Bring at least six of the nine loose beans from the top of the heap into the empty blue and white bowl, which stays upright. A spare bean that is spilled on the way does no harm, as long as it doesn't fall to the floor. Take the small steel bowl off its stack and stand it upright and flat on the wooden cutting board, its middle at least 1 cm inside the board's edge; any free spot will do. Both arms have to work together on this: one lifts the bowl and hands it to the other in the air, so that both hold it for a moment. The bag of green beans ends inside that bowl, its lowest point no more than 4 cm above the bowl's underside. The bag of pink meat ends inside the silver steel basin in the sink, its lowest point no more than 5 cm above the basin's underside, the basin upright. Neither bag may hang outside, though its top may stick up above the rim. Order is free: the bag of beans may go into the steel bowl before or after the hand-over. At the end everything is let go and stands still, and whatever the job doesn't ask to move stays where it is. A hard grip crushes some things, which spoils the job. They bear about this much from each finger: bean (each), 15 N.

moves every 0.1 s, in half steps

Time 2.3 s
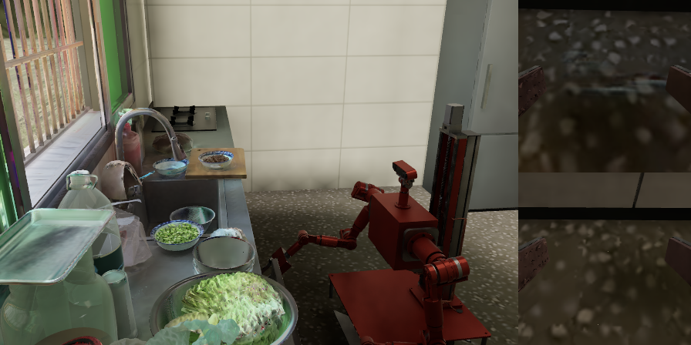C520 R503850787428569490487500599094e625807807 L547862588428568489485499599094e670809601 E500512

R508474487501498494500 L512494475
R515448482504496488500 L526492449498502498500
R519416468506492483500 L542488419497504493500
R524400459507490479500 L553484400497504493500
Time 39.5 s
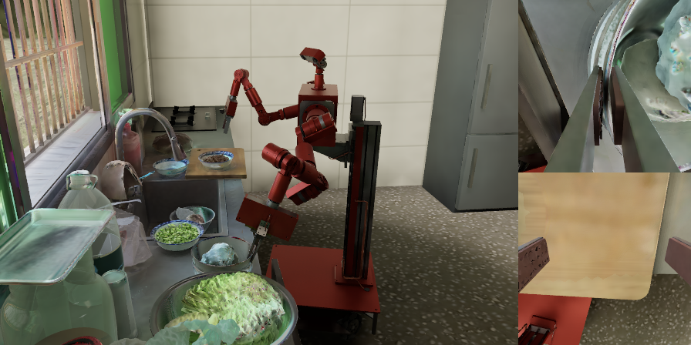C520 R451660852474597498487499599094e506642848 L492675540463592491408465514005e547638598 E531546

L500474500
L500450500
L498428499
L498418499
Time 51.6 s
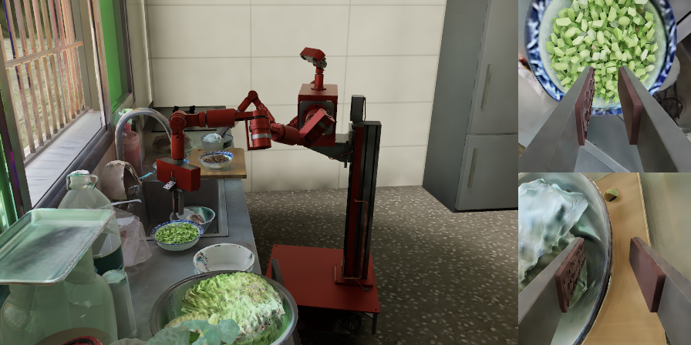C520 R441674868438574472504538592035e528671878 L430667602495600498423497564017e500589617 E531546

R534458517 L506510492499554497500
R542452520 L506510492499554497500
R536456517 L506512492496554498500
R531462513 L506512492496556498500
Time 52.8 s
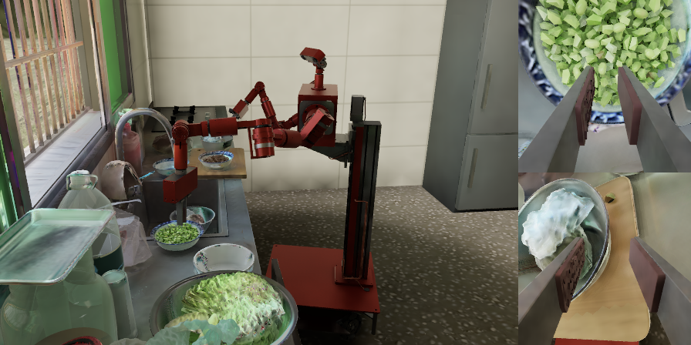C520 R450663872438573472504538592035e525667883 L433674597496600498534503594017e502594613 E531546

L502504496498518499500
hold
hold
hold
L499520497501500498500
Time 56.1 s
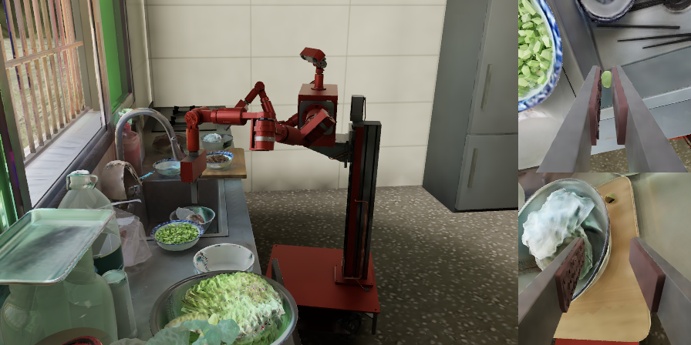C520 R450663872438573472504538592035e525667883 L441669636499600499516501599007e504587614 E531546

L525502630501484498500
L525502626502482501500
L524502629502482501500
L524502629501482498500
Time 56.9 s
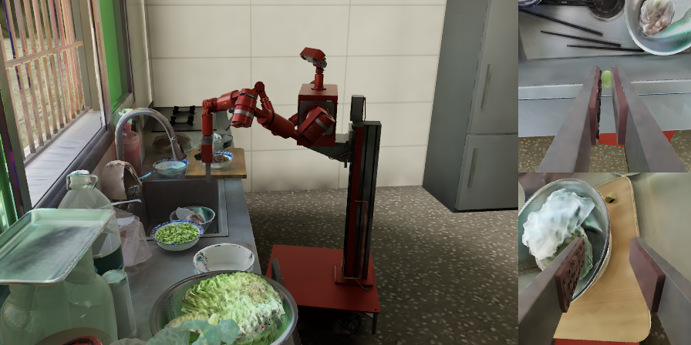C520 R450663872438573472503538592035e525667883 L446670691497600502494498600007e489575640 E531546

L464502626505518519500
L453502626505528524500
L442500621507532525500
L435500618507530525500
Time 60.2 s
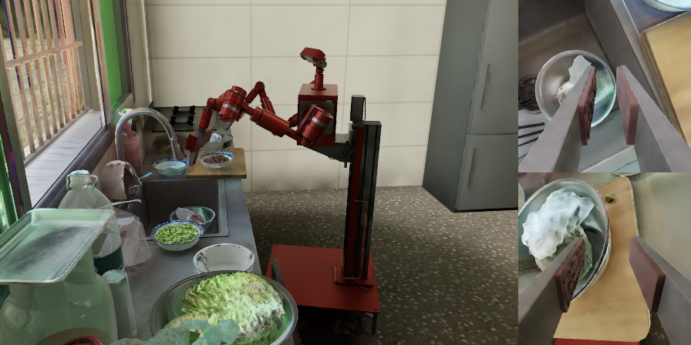C520 R450663872438573472504538592035e525667883 L423670738469594516532494595015e479578669 E531546

L568498385495472476500e516484420
L568500385495472476500e519490419
L567500383493470475500
L564498384493470475500
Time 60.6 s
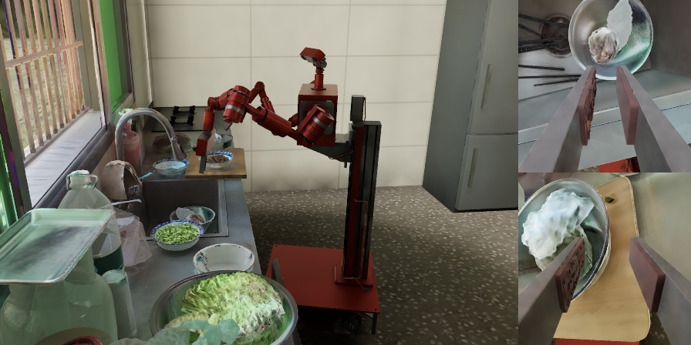C520 R450663872438573472504538592035e525667883 L438670712485599506509495599015e483575653 E531546

L554498377493470475500
L544498375493470475500
L533498371496480483500
L523500369497492492500
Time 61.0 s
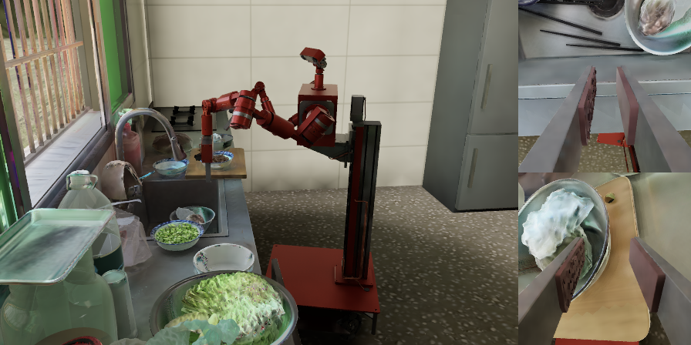C520 R450663872438573472504538592035e525667883 L446670689499600501492499600015e488576638 E531546

L506500366498498499500
L495498368498502504500
L485498370498504504500
L480500368498504504500
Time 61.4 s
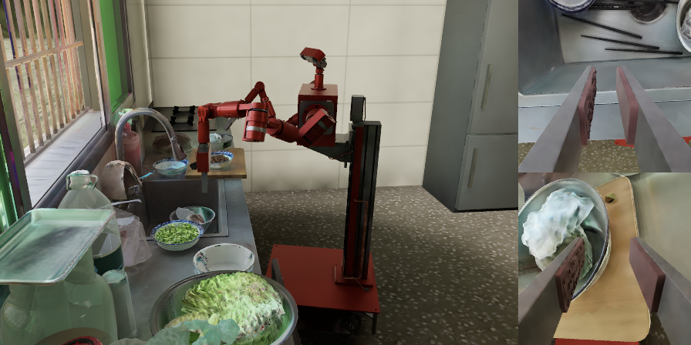C520 R450663872438573472504538592035e525667883 L445670657497600499495501600015e500584619 E531546

L477500369497502503500
L477500369497502501500
L477500369499504502500
L478500367498504504500
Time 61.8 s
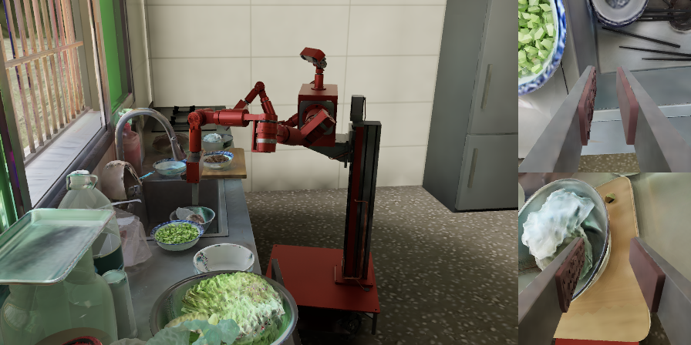C520 R450663872438573472504538592035e525667883 L440670632496600498498502600015e506589611 E531546

L477504369
L477506369499502502500
L480512377497504503500
L483516386
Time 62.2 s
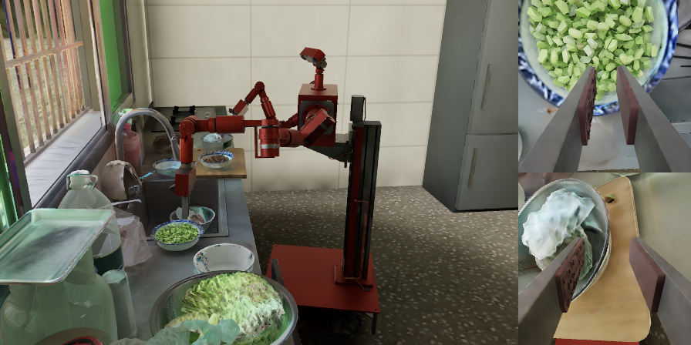C520 R450663872438573472504538592035e525667883 L435672601493600496501505600015e507593610 E531546

L485516411499502502500
L489514434
L495508465
L499502493
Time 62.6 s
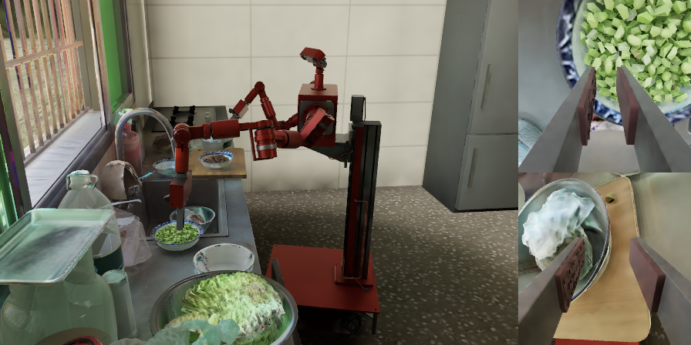C520 R450663872438573472504538592035e525667883 L433674589493600495502505600015e503595612 E531546

hold
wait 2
L497520501
L495542502499498502500
L497540501
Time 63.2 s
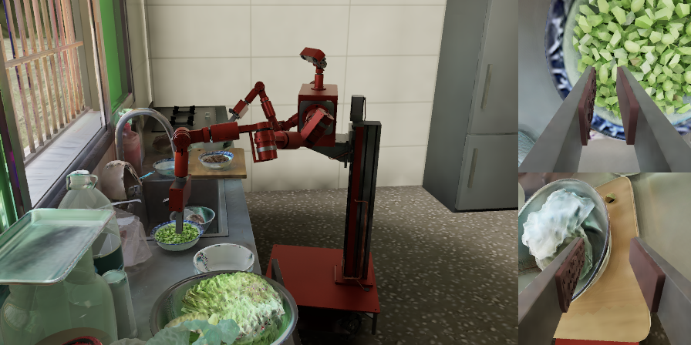C520 R450663872438573472504538592035e525667883 L432679590492600495501505600015e503597612 E531546

L501528498
L501516498
L500510500
L500504500500500500492
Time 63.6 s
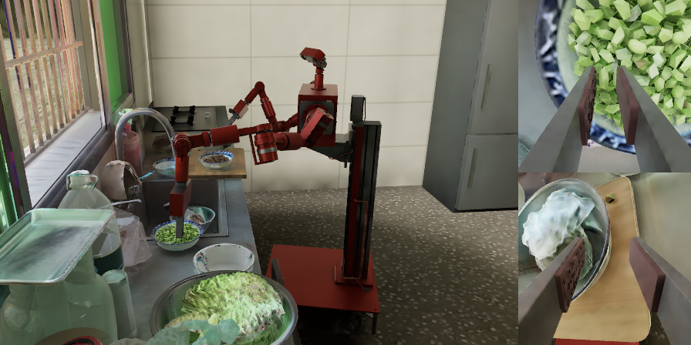C520 R450663872438573472504538592035e525667883 L432682590492600495501505600012e503598611 E531546

L500502500501500498492
hold
hold
hold
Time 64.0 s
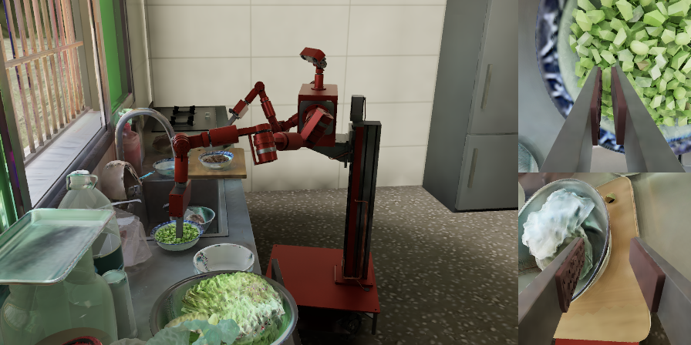C520 R450663872438573472504538592035e525667883 L432682589492600495501505600006e502598612 E531546

hold
L500482500500500500508
L500464500
L498458499
L498458499
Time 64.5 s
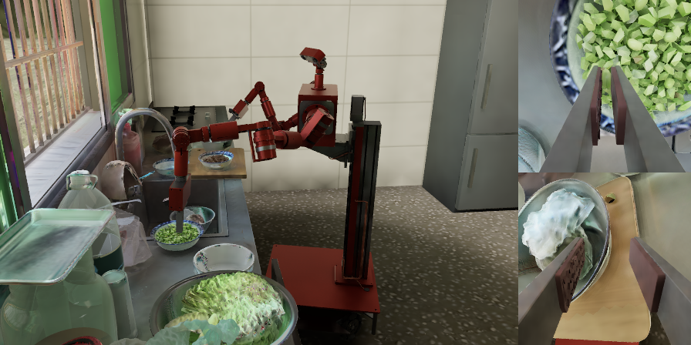C520 R450663872438573472504538592035e525667883 L433676589493600495501505600006e502596612 E531546

L499474502
L499492502
hold
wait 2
L504492526
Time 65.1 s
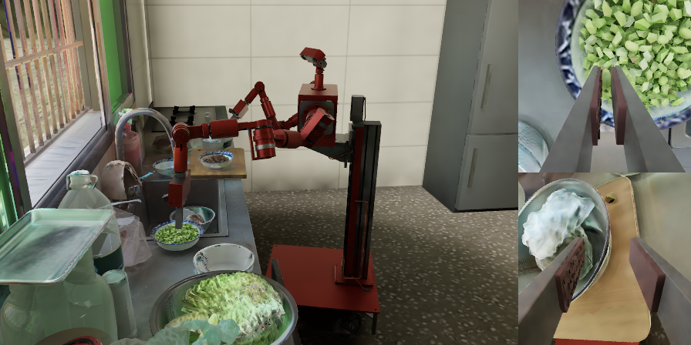C520 R450663872438573472504538592035e525667883 L432674591493600495501505600006e503595612 E531546

L510486554500498500500
L513480582501496498500
L517478603
L521482620503498499500
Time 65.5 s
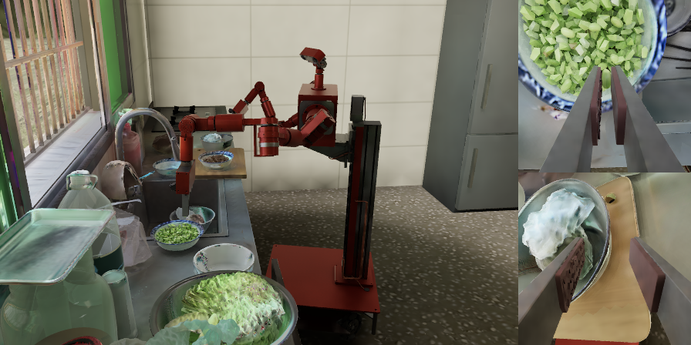C520 R450663872438573472503538592035e525667883 L435670607494600496498504600006e507592610 E531546

L524490628503496499500
L525496630502496496500
L525500632502498496500
L526502633503498497500
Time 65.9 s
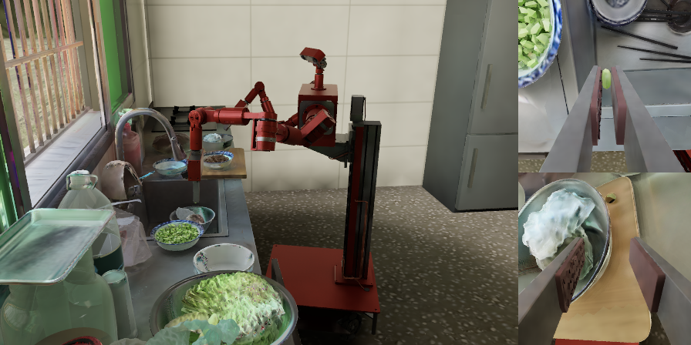C520 R450663872438573472503538592035e525667883 L442669637496600497494502600006e505587613 E531546

L526502633503498497500
L524502632501498498500
L524502632501498498500
L517502633502496496500
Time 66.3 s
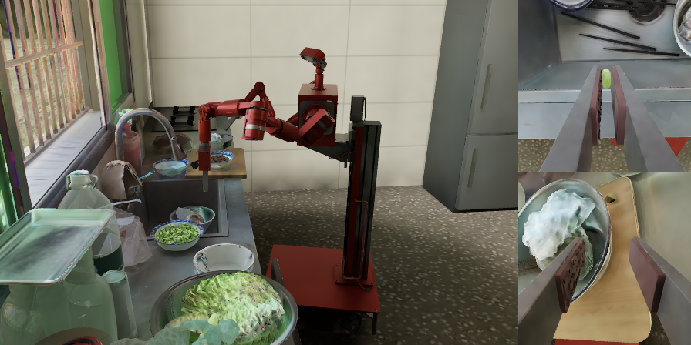C520 R450663871438573472503538592035e525667883 L447670666498600499491501600006e497581624 E531546

L509502632e452458588
L495502635502502501500
L482502634505506504500
L468502632506520516500
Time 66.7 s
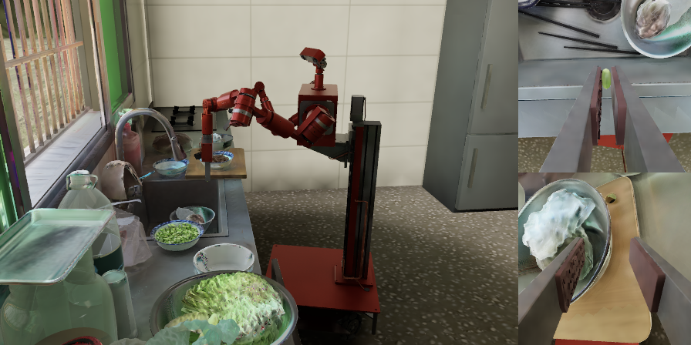C520 R450663871438573472503538592035e525667883 L445670691497600501491499600006e488575641 E531546

L456502629507530525500
L441500623506532527500
L433500617506530527500
L430500614506530527500
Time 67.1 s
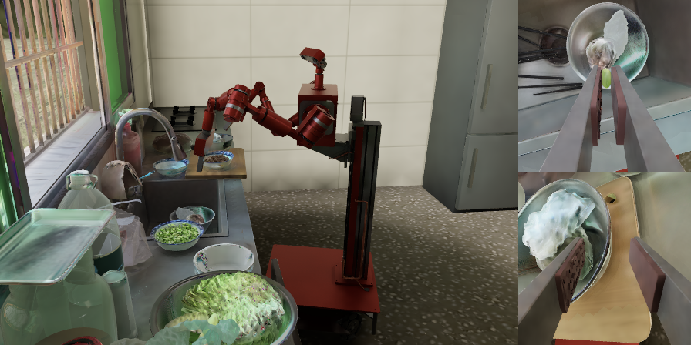C520 R450663871438573472503538592035e525667883 L431670720477597510517494598006e482575658 E531546

L426500614506530527500
L426500614507530525500
L427502617507530525500
L427502615507528525500
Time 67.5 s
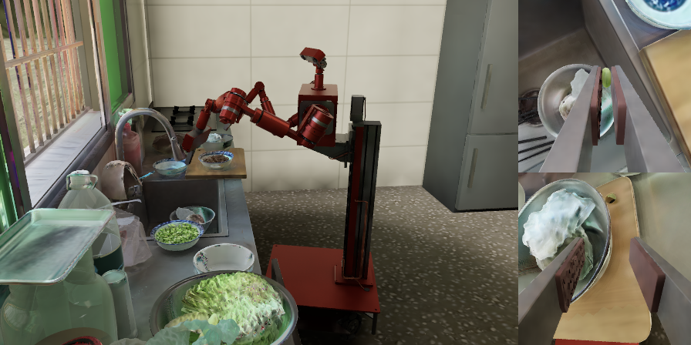C520 R450663871438573472503538592035e525667883 L414669745462590522540495592006e478582673 E531546

L427502615506530527500
L431514606507528525500
L435526596506526522500
L442548575506518518500
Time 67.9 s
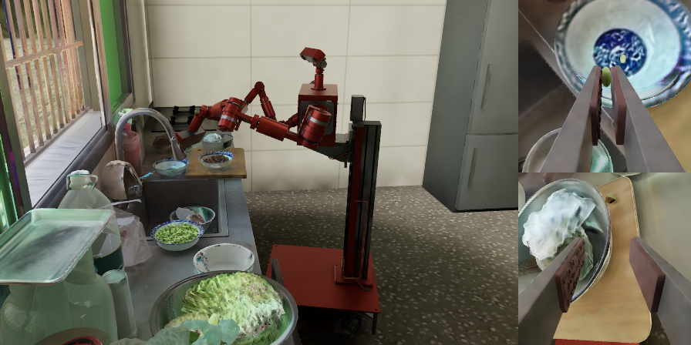C520 R450663871438573472503538592035e525667883 L399672767452580535558499582006e475594687 E531546

L452568558507510509500
L464568539504508506500
L474562530505506504500
L485534515
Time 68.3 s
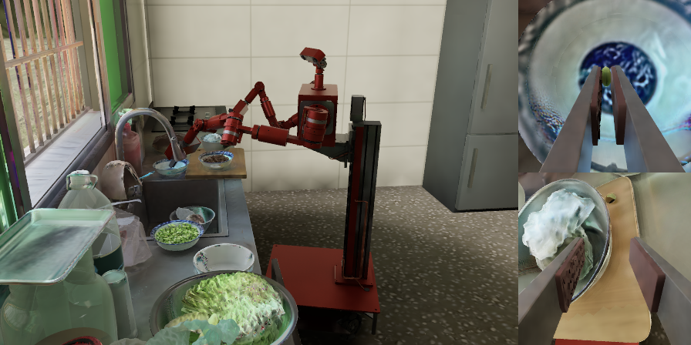C520 R450663872438573472503538592035e525667883 L391685774450577540562500578006e475608695 E531546

L500512504
hold
hold
hold
hold
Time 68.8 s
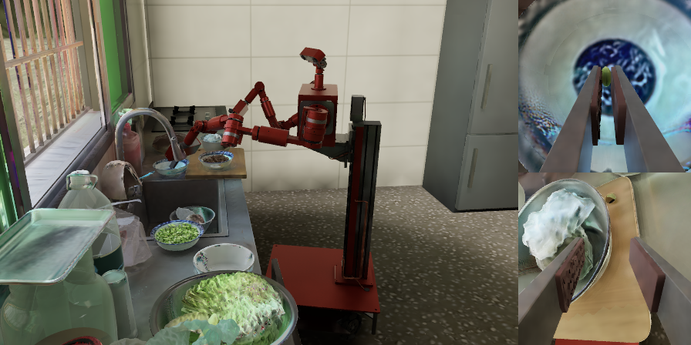C520 R450663872438573472503538592035e525667883 L392685775450577540563499578006e475609696 E531546

L500500500500500500514
L500498500500500500509
L514476488497498497500
L527454477496496494500
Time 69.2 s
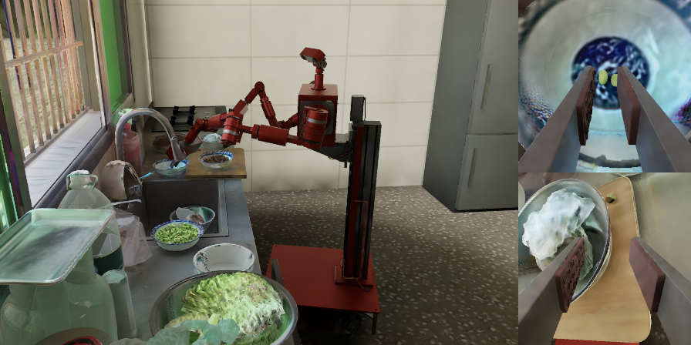C520 R450663872438573472503538592035e525667883 L394682774452578540562499578016e475605693 E531546

L542434457493492491500
L554424438490488487500
L566442411491480481500
L574470392493472475500
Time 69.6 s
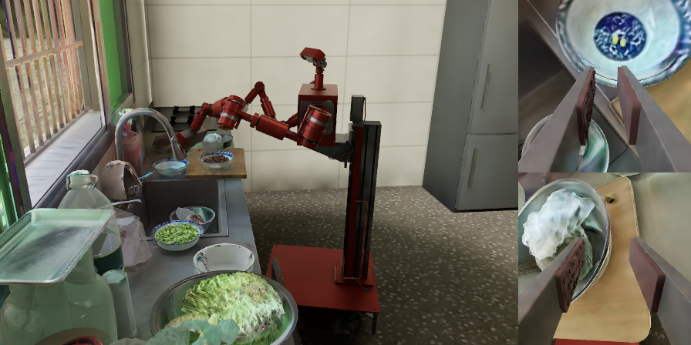C520 R450663872438573472503538592035e525667883 L407671758458586529552497586016e476588682 E531546

L575488384493468475500
L572494385493470475500
L574498381491470475500
L574498381493468475500
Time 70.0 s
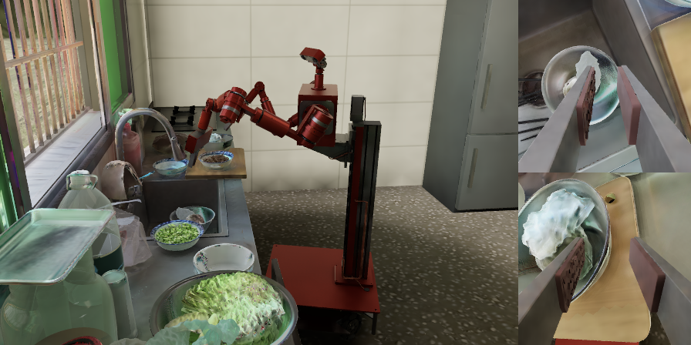C520 R450663872438573472504538592035e525667883 L424670733470594515529494596016e479579666 E531546

L576498382494470474500e519484419
L576498382494470474500
L569500382494468474500
L563500381494468474500
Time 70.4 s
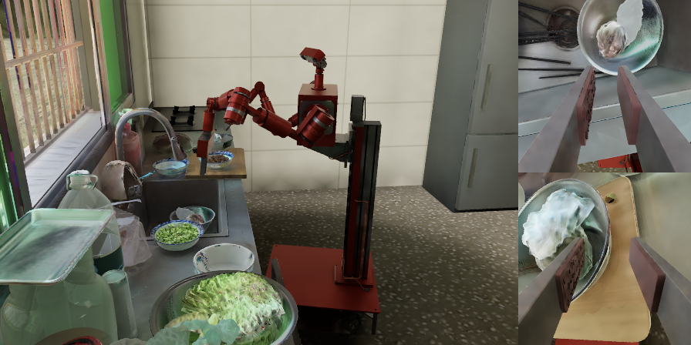C520 R450663872438573472504538592035e525667883 L439671708488599505505496600016e484576650 E531546

L547498372493472475500
L535498365492478477500
L513500362491502490500
L495500363493526501500
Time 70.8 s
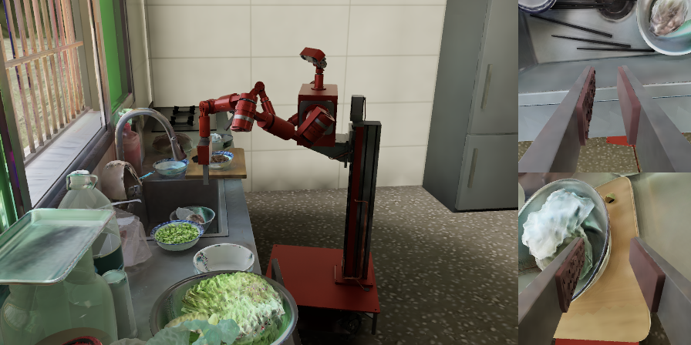C520 R450663872438573472504538592035e525667883 L444671679499600498500502600016e490579634 E531546

L477500364494532504500
L463500367494532504500
L456500368494530504500
L454500372496530505500
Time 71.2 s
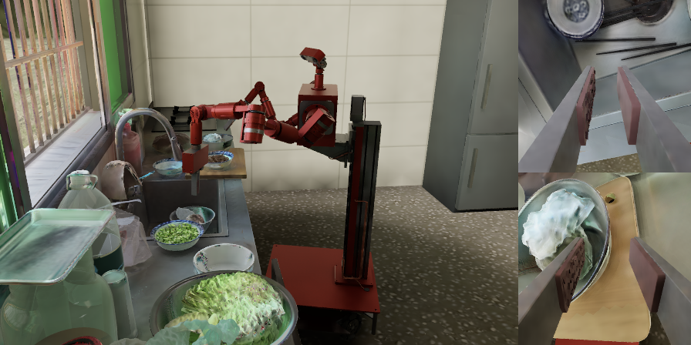C520 R450663872438573472504538592035e525667883 L436670651494600495526507596016e497585621 E531546

L452502371496530505500
L453502369493530506500
L455504370493530506500
L458506369494530504500
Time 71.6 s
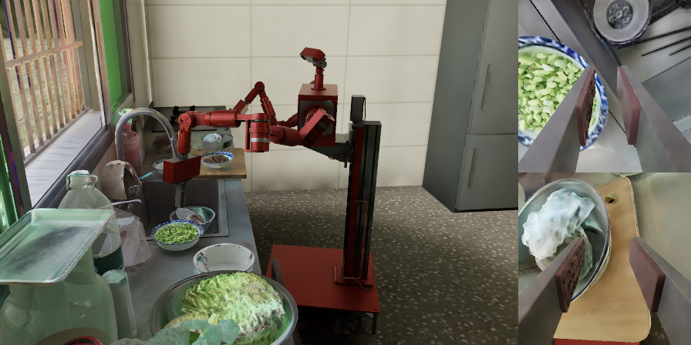C520 R450663872438573472504538592035e525667883 L426671623489599492548512587016e500591616 E531546

L466512375494528504500
L472516382494526504500
L481516407497520503500
L486516429497516501500
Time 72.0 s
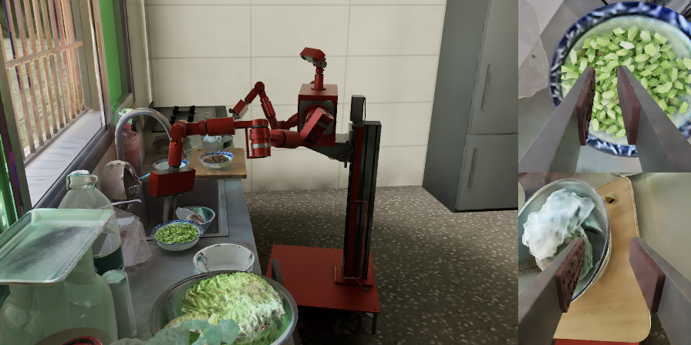C520 R450663872438573472503538592035e525667883 L421674600485598491563517576016e499595615 E531546

L493510465497508501500
L499504493
hold
hold
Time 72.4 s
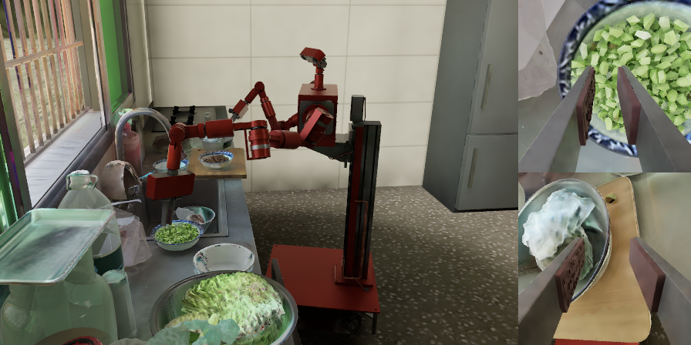C520 R450663872438573472503538592035e525667883 L420675597484598490564517574016e498596616 E531546

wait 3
L496518498
L492536494501502498500
L493536495
L496528498
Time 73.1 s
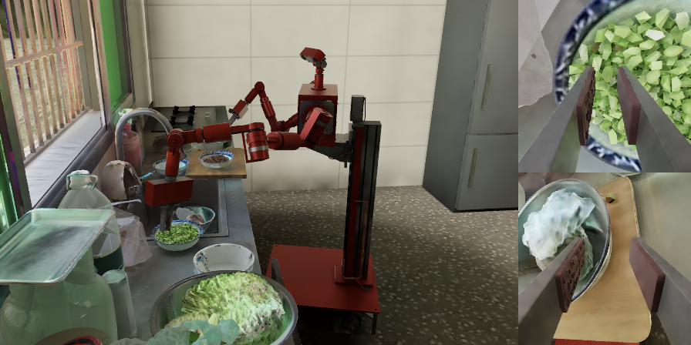C520 R450663872438573472503538592035e525667883 L419680596485598491565517574016e496599617 E531546

L498516499
L500510500
L499504502500500500492
L500502500500500500492
